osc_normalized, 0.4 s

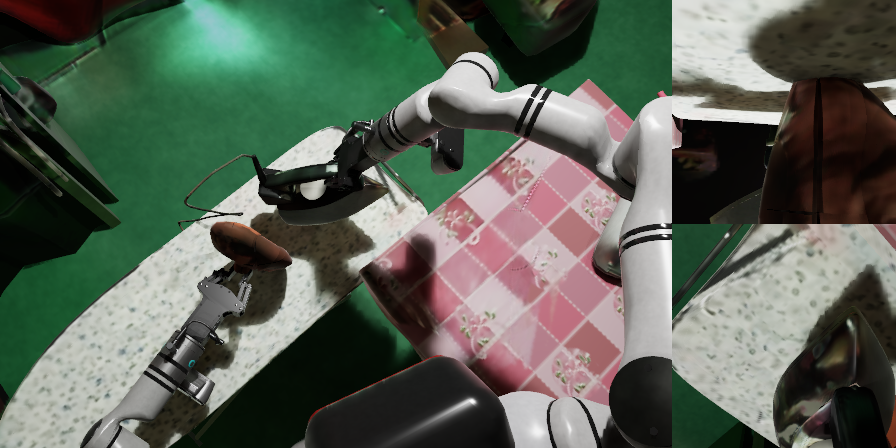R 458 -121 210, 24 42 -87, -88 48 -1, 26. L 386 85 127, 56 -81 -16, 82 57 -1, 21. Camera 119 26 1038, 29 -13 -95, -41 -91 0

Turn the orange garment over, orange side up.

[0.000, 0.000, 0.000, 0.000, 0.000, 0.000, 1.00, -0.070, 0.109, -0.027, 0.013, 0.013, 0.006, 1.00]
